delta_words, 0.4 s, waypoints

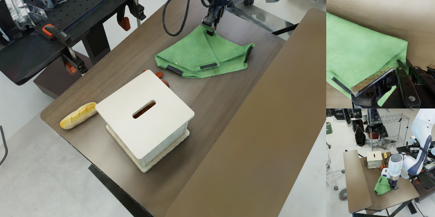R 146 511 522, 0 100 0, 49 0 87, 9. Camera 535, 0 89 45, 100 -1 0

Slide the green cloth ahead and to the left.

R left 22 up 9 away 54 tipaway 0 close 9
